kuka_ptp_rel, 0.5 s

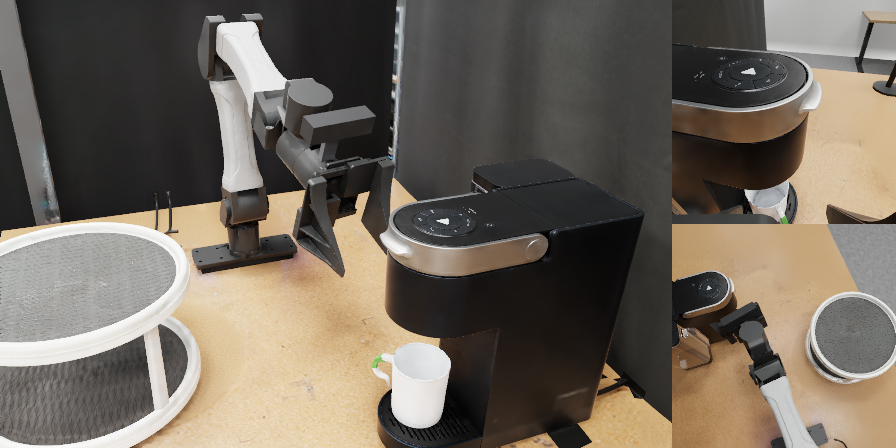R joints 6 80 56 4 -7 -3, 432 62 225, 92 22 -32, 23 -97 0, 74. Camera 1026 -206 603, -83 32 -45, 35 93 1

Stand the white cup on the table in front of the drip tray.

PTP_REL {A1 -0.71, A2 5.31, A3 -13.15, A4 21.98, A5 -2.29, A6 0.12}
GRIP(74.0)
